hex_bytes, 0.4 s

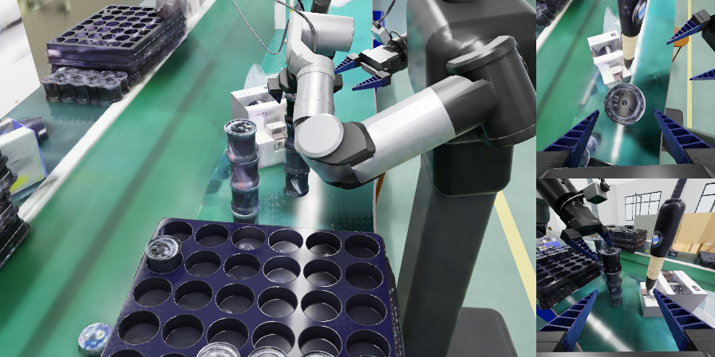R 197 567 1264, -89 18 -43, -44 0 90, 103. L 77 556 1131, -6 77 64, 99 -1 10, 103. Camera 838, 0 57 82, 100 0 0

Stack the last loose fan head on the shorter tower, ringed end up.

8008008008008008000099077EF518805805804000
